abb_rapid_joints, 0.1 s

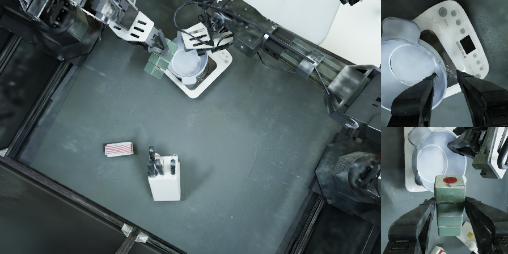R joints 1 -28 51 12 31 -90, -28 -153 157, -14 58 -80, 14 81 57, 37. L joints -12 37 -25 2 71 31, -109 -60 80, 1 -12 -99, -71 70 -9, 24. Camera 152 27 778, -8 -4 -100, -47 88 0
T_ROB_R: MoveAbsJ [1.2,-28.3,50.8,12.3,31.1,-90.5], vmax, fine, tool0;
T_ROB_R: g_MoveTo 36.9;
T_ROB_L: MoveAbsJ [-12.4,37.4,-25.3,2.0,70.9,30.5], vmax, fine, tool0;
T_ROB_L: g_MoveTo 24.4;

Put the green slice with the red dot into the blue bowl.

T_ROB_R: MoveAbsJ [0.9,-28.9,51.6,13.6,29.7,-92.4], vmax, fine, tool0;
T_ROB_R: g_MoveTo 0.0;
T_ROB_L: MoveAbsJ [-12.7,34.6,-28.5,2.4,76.3,30.5], vmax, fine, tool0;
T_ROB_L: g_MoveTo 28.6;
